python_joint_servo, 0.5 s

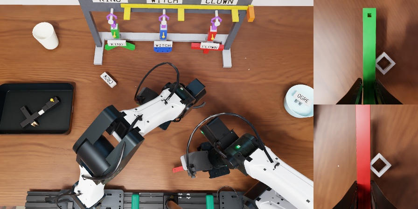R joints 40 66 31 -45 -16 -64, 117 -95 47, -5 32 -95, 97 25 3, 12. L joints -47 115 76 -55 -20 -105, 285 44 40, 22 29 -93, 85 -52 4, 12. Camera 10 43 892, 34 1 -94, 1 -100 0
right.servo_j([0.703, 1.157, 0.536, -0.779, -0.281, -1.120])
right.gripper.move(0.012)
left.servo_j([-0.813, 1.999, 1.322, -0.969, -0.352, -1.840])
left.gripper.move(0.012)

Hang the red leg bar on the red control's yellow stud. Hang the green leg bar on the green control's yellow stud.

right.servo_j([0.568, 1.062, 0.546, -0.598, -0.158, -1.263])
right.gripper.move(0.000)
left.servo_j([-0.771, 1.780, 1.107, -0.659, -0.516, -1.885])
left.gripper.move(0.000)
